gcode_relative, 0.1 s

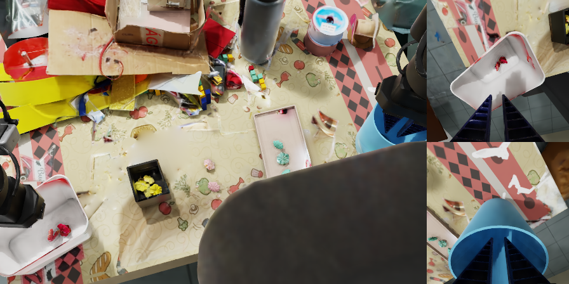R 305 -344 106, -1 1 -100, -61 -79 0, 20. L 304 293 155, 0 0 -100, -30 -95 0, 18. Camera 101 46 836, 34 -10 -93, -27 -96 0

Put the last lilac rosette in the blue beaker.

T1 G91 G1 X0.7 Y0.3 Z24.9 A0.0 B0.0 C0.0 S19.1
T2 G91 G1 X0.0 Y0.0 Z0.0 A0.0 B0.0 C0.0 S19.2
